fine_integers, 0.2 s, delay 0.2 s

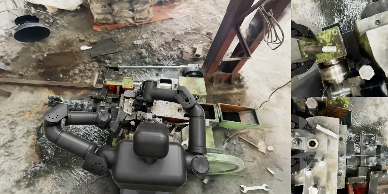R 447 137 38, -2 35 -94, 100 4 0, 44. L 219 222 1, 1 0 -100, -31 -95 0, 40. Camera -179 20 1173, 55 2 -84, 6 -100 1
44723,13700,3830,-19836,-20637,-3542,4366,21874,22154,82,31003,-5000,161,3953

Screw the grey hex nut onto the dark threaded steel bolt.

44723,14086,2649,-19844,-20650,-3536,3903,21690,22156,-2134,31038,-4774,-15,3485
